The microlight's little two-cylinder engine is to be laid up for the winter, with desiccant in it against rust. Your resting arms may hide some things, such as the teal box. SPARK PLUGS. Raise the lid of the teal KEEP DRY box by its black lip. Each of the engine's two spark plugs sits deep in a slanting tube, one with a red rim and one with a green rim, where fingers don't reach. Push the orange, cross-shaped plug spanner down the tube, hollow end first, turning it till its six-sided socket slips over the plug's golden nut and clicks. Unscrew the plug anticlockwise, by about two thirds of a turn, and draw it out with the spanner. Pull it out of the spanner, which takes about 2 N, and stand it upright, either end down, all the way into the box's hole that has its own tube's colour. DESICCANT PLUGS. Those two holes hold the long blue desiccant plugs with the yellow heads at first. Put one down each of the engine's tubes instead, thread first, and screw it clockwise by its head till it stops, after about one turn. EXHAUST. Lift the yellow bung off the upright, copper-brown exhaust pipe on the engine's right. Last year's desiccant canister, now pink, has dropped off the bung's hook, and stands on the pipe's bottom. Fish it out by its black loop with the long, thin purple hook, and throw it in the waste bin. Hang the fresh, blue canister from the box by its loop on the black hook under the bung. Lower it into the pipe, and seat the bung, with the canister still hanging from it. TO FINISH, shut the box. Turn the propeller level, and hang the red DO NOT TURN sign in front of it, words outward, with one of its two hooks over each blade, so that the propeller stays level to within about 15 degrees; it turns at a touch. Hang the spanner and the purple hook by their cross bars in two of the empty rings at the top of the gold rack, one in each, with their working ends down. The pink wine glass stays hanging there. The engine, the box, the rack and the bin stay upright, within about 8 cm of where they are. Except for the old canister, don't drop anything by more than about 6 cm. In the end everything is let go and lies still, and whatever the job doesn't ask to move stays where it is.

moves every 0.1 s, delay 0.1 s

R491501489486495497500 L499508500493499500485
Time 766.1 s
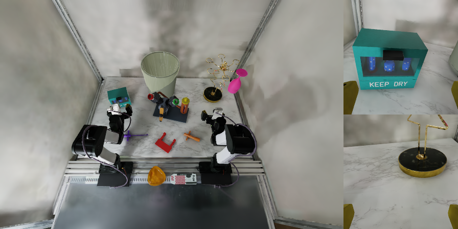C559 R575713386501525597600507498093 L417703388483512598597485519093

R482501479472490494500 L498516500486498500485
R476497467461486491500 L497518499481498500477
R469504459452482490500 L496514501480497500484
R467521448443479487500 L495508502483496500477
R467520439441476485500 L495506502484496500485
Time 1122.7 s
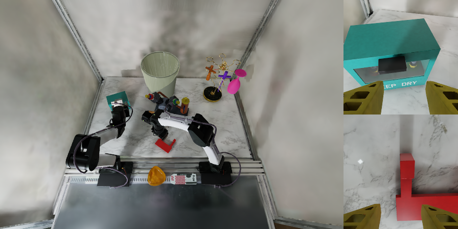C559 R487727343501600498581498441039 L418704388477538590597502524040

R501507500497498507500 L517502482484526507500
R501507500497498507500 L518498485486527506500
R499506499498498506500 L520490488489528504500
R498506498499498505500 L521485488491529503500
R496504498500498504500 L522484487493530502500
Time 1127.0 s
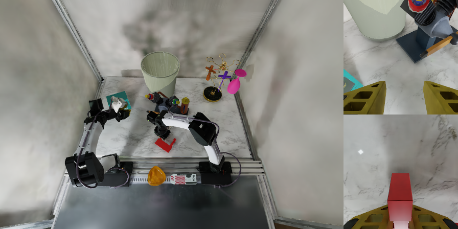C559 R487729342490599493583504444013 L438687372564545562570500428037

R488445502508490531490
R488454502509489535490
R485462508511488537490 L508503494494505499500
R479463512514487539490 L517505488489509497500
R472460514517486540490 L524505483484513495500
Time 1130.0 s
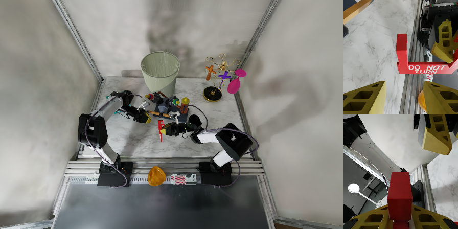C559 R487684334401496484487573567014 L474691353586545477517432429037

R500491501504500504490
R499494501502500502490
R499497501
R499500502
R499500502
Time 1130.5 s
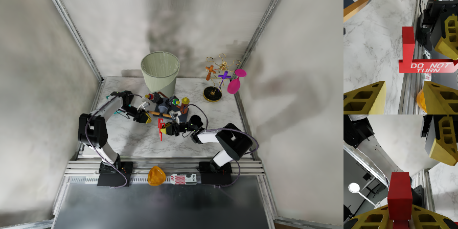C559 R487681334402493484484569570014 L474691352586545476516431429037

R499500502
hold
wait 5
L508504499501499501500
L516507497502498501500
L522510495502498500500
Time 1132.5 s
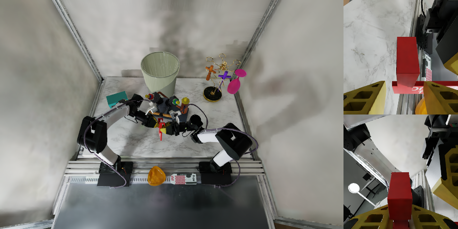C559 R487681334402493484484569571014 L485696348586544474516430431037

L501499501504498500500
L500499502504498500500
L500499502504498500500
L499499502504498500500
L499499501504498500500
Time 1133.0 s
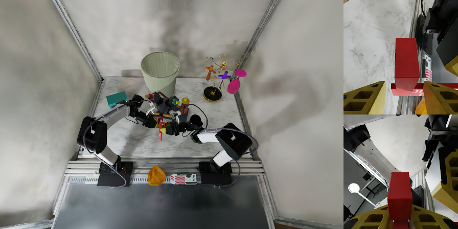C559 R487681334402493484484569570014 L486697347586544475516430431037

L499499501504499501500
hold
hold
hold
hold
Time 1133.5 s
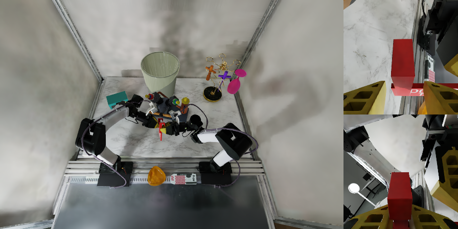C559 R487681334402493484484569570014 L486696348586546477517432428037

hold
hold
hold
L500500499499500500464
L500500499499500500464
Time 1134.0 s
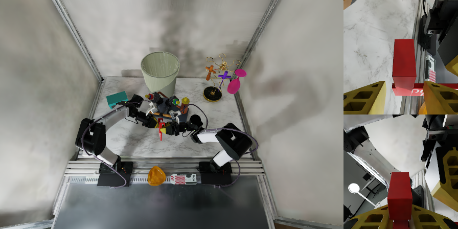C559 R487681334402493484484569570014 L486697348586546477517433428015

L500500500499500500486
L500499499500500499487
L500499499500500499487
L500499499500500499487
L500499500
L500499500
L500499500
hold
R500500500500500500521 L500499500
R500500500500500500521
R500500500500500500517
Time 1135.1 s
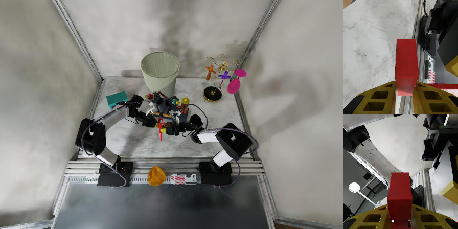C559 R487681334402493483483569570032 L486697348586546477518432429014

R500500500
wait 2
R508500501
R517501501
R524504503501500499500
R528506500502500499500
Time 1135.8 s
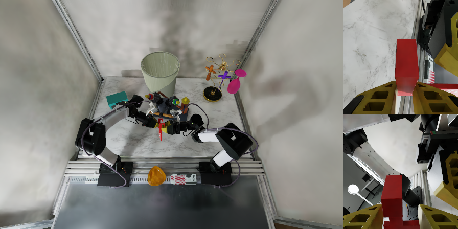C559 R489681337401493486485570570033 L486697348586546477518432429014

R530505500505504499500
R531503503507508498500
R530500503511511498500 L496505503502496511490
R528502504513514496500 L491511506504491522490
R527508506513516494500 L486515511506485531490
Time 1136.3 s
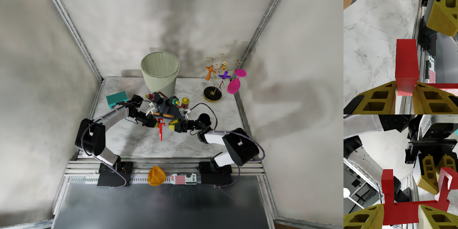C559 R500681341400495497494566575033 L486697348585548479519434428014

R527512509512518492500 L484517516507481536490
R527514513512519491500 L482517520508476535490
R528515514511520490500 L480516522510473533490
R528516515511520488500 L479514522512470529490
R528517514511520487500 L480512523515468525490
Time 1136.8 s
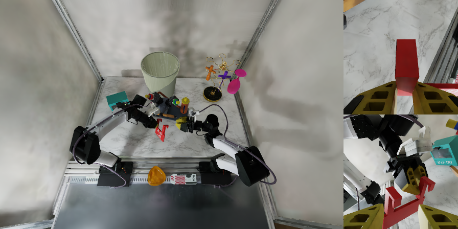C559 R510679346402500518515551584033 L482700350566575499551454427014

R528517514510519486500 L480513524518466521490
R528517515510519485500 L480513526519464517490
R528516515510518484500 L480510528522463513490
R528512515511518483500 L481505531525461509490
R528507515512517482500 L483501532527461504490
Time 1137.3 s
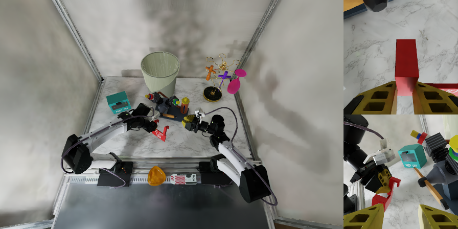C559 R522682352411512543545535583033 L477706350541585532580483442014

R528502516512516481500 L484496532529461500490
R529501516512516481500 L487497531528465497490
R530501516511515480500 L490498528526469496490
R528499514511514481500 L493495535521474496490
R526495513511513482500 L495491543517478497490
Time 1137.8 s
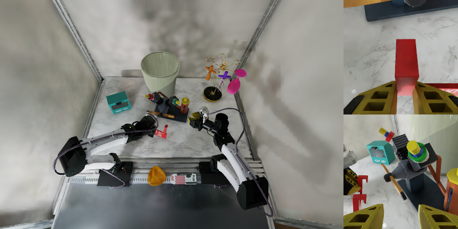C559 R532682359425523562566513574033 L474712353527576559593496463014

R517495508509508487500 L496489539513483497490
R511496503507505492500 L495489530510486498490
R506497500505502495500 L496485524510488497490
R504496499504501497500 L497485521509489498490
R503494499504501498500 L497486521509490498490
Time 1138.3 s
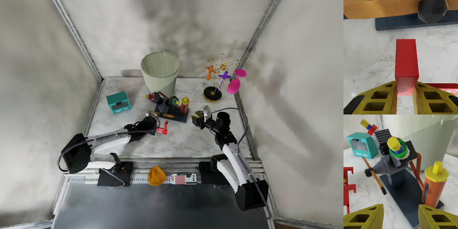C559 R536683361432528568571504570033 L475713358524574563595497468014

R502493499505501498500 L496486520509490498490
R501493499504500499500 L496487518508491499490
R500495500503500499500 L496489514506493499490
R500497500 L496493509504495500490
R500498500 L496498504502497501490
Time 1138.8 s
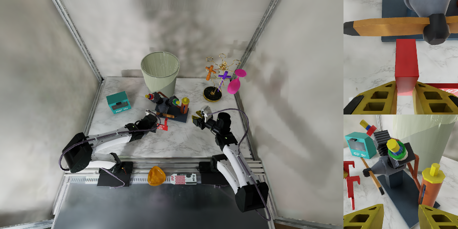C559 R537681361433527569572500570033 L474709362520569570597496475014

L498501501
L499502499
L500501498
hold
L501501498
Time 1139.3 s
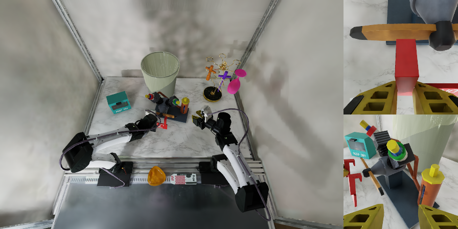C559 R537681361433526569572500570033 L474709363518568571597498477014

L501501498
L501501498
hold
L502500506
L504500513500499500490
L506501518
L505502519
L505500516500500500490
L506499513
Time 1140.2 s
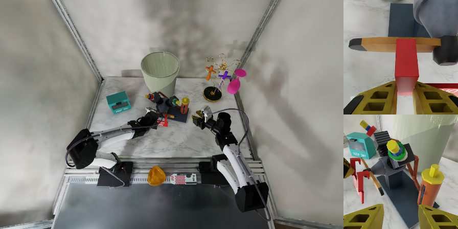C559 R537681361433526569572500570033 L474709368515569571598498481014

L507499511
L505500511
L505501508
L505500508
L506500509500503499490
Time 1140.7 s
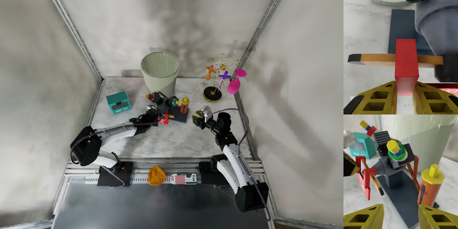C559 R537681361433526569572500570033 L475709372515569571598498482014

L505501508
L505501506500503500490
L504501503500503500490
L504500503500503500490
L504500503
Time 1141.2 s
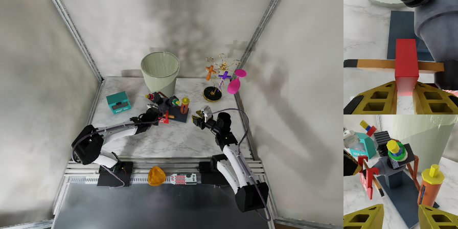C559 R537681361433526569572500570033 L476709373515569571598498482014

L504500503
L503500502
L503499502
L502498502
L501499501
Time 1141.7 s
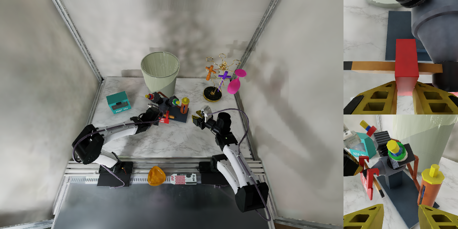C559 R537681361433526569572500570033 L476709374516569571598498480014

hold
L501501500502500499490
L501504500503500499490
L500507499504500499490
L500509498505500498490
L500511498506500498490
L500513498507500499490
L499515499508500500490
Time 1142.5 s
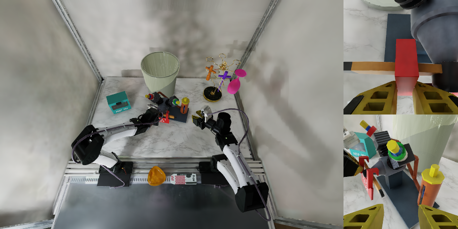C559 R537681361433526569572500570033 L476710374518566573598496479014

L500500500500500500490
L500500500500500500490
hold
hold
hold
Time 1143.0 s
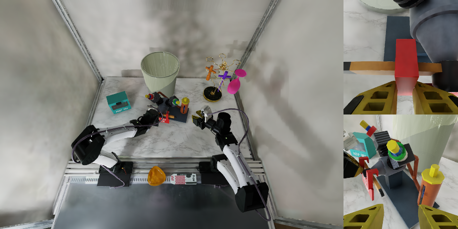C559 R537681361433526569572500570033 L477710374519564575598496479014

L501500497
L500500496
L500502495
L500504496501500499490
L499506496502500499490
L499508496503500499490
L499510496504500499490
L499512496504500500490
L498513496503499500490
L498514496503499501490
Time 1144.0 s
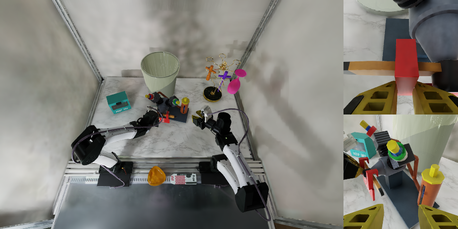C559 R537681361433526569572500570033 L477711374520560577597494478014

L498516496
L497517496502499502490
L496515496
L500500500500500500490
L500500500500500500490
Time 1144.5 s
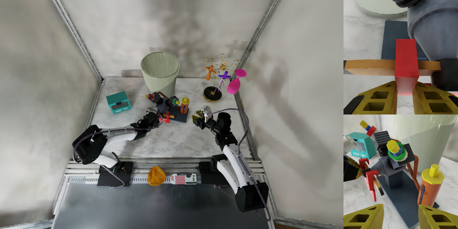C559 R537681361433526569572500570033 L477712374521557579597494478014

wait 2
L500500498
L499500496
L497500495
L496500494
L496500494
L496500494
L496500494
L496500494
L496501494
L496503494
L497506495
L498505497
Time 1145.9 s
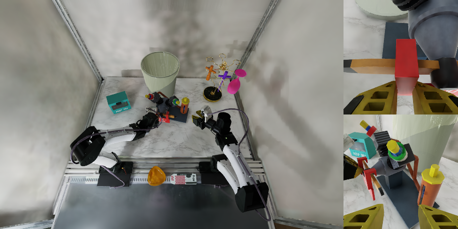C559 R537681361433526569572500570033 L477711373522556580597493478014

L498503498
L499502499
L499502499
L499502499
L499502499
L499502499
L499502499
L499502499
L499502499
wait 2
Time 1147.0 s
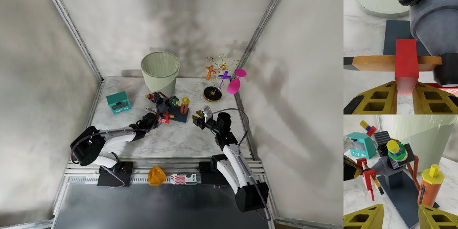C559 R537681361433526569572500570033 L476711373522557579597494478014

hold
L499502501
L499503502
L499505501
L500507501499500501490
L500508500
L500510500498500502490
L500512500498500502490
L499514501497500503490
L499515501497499503490
L499517500496500504490
L499517500496500504490
L499515500497500503490
L499514499497500503490
L499513499497500503490
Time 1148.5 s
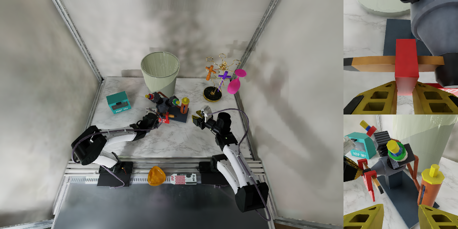C559 R537681361433526569572500570033 L476713373521557579598494479014

L499513499497500503490
L498513499497500503490
L498511499497500503490
L498508498497500502490
L499507498498501502490
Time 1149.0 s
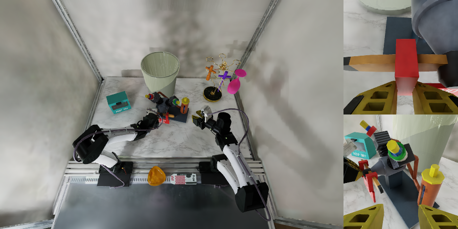C559 R537681361433526569572500570033 L477714373520558579598495479014

L499507498498501502490
L499504498
L499504498
L499504498498501502514
L499504498498501502513
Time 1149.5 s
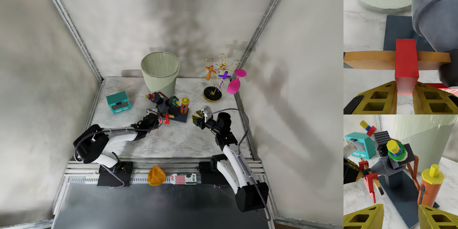C559 R537681361433526569572500570033 L477715373520559579598495479015

L499503498498501501511
L502494502
L504488505505499496500
L503488506505499497500
L502485502505499497500
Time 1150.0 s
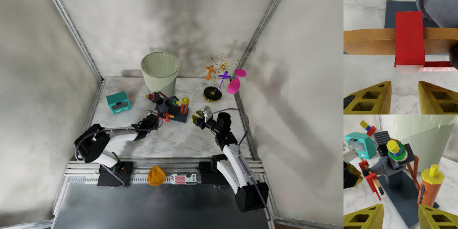C559 R537681361433526569572500570033 L475719371518564575597498478026

L501482498505499497500
L500480494504499497500
L498480492504498497500
L496483487502498499500
L494487484
L491485478
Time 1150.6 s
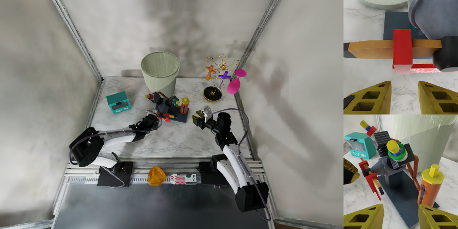C559 R537681361433526569572500570033 L476713369521560577597496476026

L489482473500497500500
L487480470500496500500
L485480469499496500500
L486489479499495501500
L488496488498495502500
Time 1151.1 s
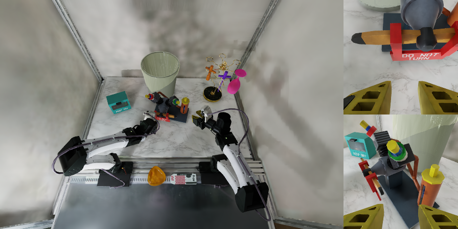C559 R537681361433526569572500570033 L474704358524559577596495474026

L491501496499495502500
L494500498499496501500
L496497499500496500500
L497497500501496499500
L498496500501497499500
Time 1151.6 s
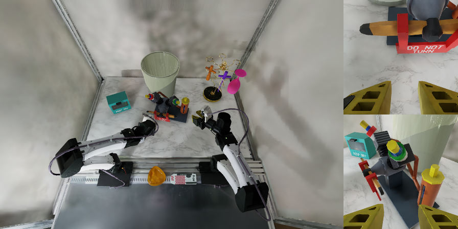C559 R537681361433526569572500570033 L472705357520561577597497477026

L500495501
L500495501
L501495501
L502495501
L502495501
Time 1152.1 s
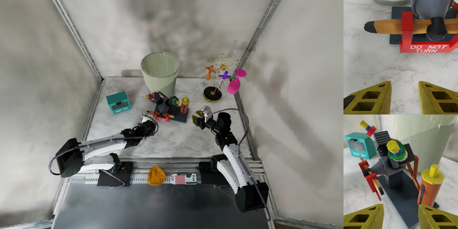C559 R537681361433526569572500570033 L471705357518561577598497479026

L502495501
L502496501
L502497501
hold
hold
hold
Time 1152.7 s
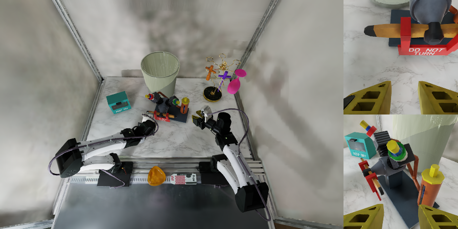C559 R537681361433526569572500570033 L472704357519560578598496479026

hold
hold
hold
hold
hold
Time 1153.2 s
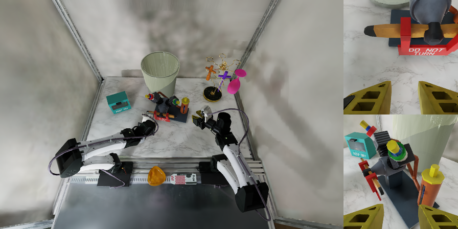C559 R537681361433526569572500570033 L472704357519560578598496479026

hold
hold
hold
hold
hold
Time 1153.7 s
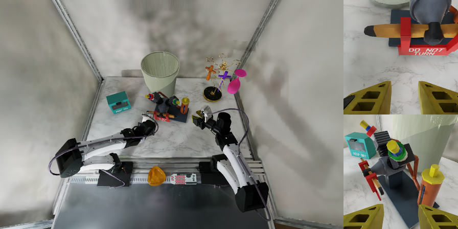C559 R537681361433526569572500570033 L472704357519560578598496479026

done
